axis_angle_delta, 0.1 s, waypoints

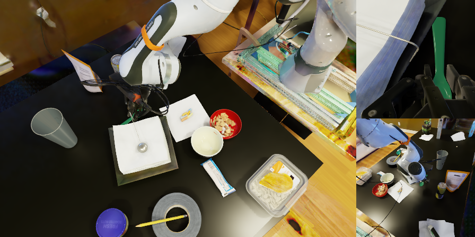R 583 -336 26, 51 8 -86, 2 -100 -8, 27. Camera 733 93 825, -31 -33 -89, -74 67 0

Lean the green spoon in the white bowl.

position: 0.5 -0.3 -1.0; rotation: -0.73 0.12 -0.67 1.3
